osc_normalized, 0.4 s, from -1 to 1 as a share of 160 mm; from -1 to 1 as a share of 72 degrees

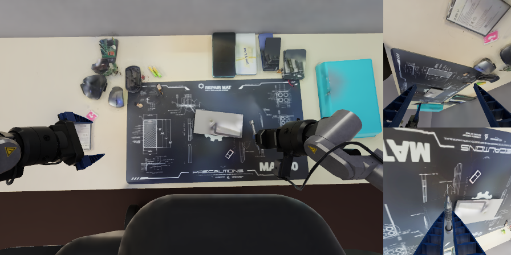R 284 -211 57, 12 35 -93, -11 94 33, 11. L 268 273 120, 18 -42 -89, 92 40 0, 98. Camera 163 -6 898, 17 0 -98, 0 -100 0

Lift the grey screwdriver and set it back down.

[-0.043, -0.253, -0.145, -0.177, -0.203, 0.251, 1.00, 0.000, 0.000, 0.000, 0.000, 0.000, 0.000, -0.95]
